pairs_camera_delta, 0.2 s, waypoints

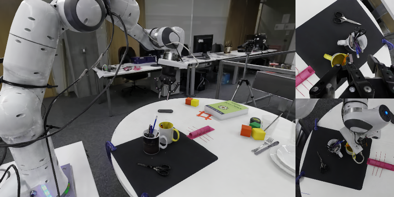R 79 -5 834, -21 98 1, -97 -21 9, 35. Camera 576, -3 -93 -37

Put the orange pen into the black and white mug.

position x=+9 y=+42 z=+35 rotation rx=-2.4 ry=+6.7 rz=+2.4 grip=+1
